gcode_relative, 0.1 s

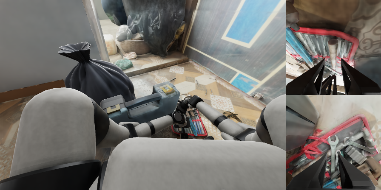R 519 -207 62, 16 27 -95, 85 -53 -1, 28. L 404 -201 54, 30 -16 -94, 1 99 -16, 40. Base. Camera 60 60 733, 69 2 -73, 3 -100 0

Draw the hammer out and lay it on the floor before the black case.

T1 G91 G1 X0.0 Y1.7 Z-4.2 A0.0 B0.0 C0.0 S27.9
T2 G91 G1 X0.7 Y-1.6 Z-4.1 A-0.1 B0.0 C-0.2 S39.2
